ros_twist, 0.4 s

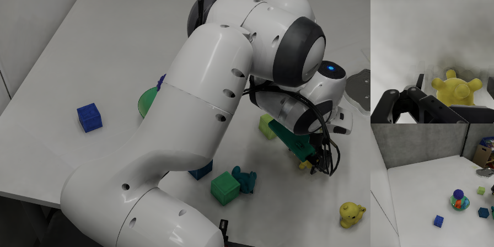R 523 -277 24, -1 0 -100, 73 69 0, 88. Camera -326 -140 1115, 63 14 -76, 22 -98 0

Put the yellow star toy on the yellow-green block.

twist: {linear: {x: 0.002, y: 0.000, z: -0.003}, angular: {x: 0.00, y: -0.01, z: 0.00}}
gripper: {position: 0.048}
